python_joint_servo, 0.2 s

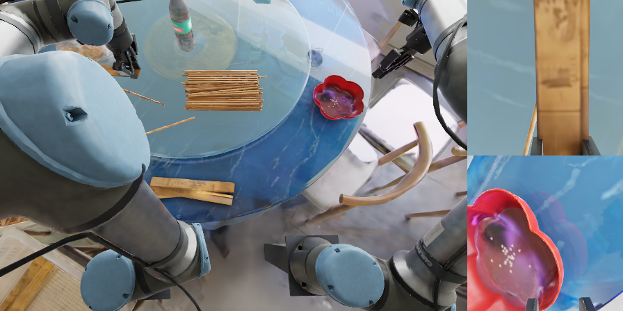R joints -110 -129 -68 -95 110 -47, 592 -514 110, -18 44 -88, 33 -82 -47, 32. L joints -73 -107 -97 -69 90 -65, 584 295 142, -3 1 -100, 99 -13 -3, 30. Camera 77 0 753, 34 -2 -94, -2 -100 1
right.servo_j([-1.922, -2.255, -1.180, -1.655, 1.916, -0.819])
right.gripper.move(0.032)
left.servo_j([-1.268, -1.870, -1.696, -1.197, 1.574, -1.142])
left.gripper.move(0.030)

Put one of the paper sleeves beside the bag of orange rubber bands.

left.servo_j([-1.229, -2.014, -1.549, -1.212, 1.582, -1.093])
left.gripper.move(0.000)
